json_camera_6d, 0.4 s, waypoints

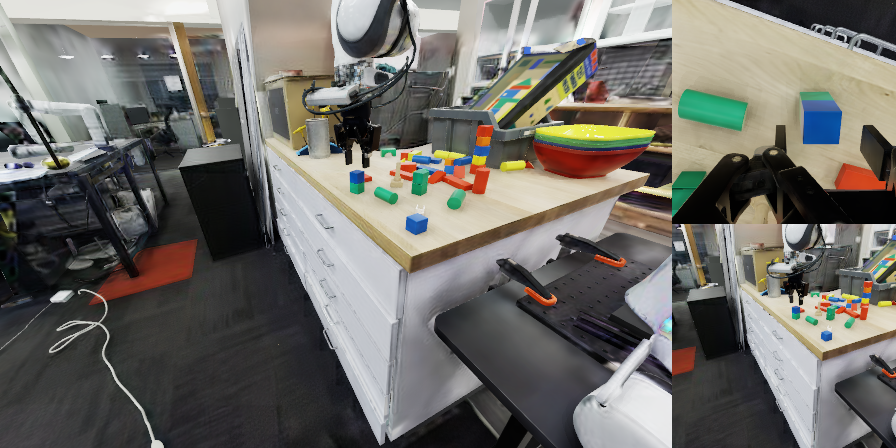R 56 -162 644, 7 88 47, -67 -31 68, 57. Camera 249, -6 -88 -47
{"arm": {"position": [0.056, -0.162, 0.644], "rotation": [-0.743, 0.362, -0.563, -0.666, -0.309, 0.679], "gripper": 0.057}}

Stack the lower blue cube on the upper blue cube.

{"arm": {"position": [0.056, -0.133, 0.663], "rotation": [-0.732, 0.361, -0.578, -0.678, -0.309, 0.667], "gripper": 0.057}}
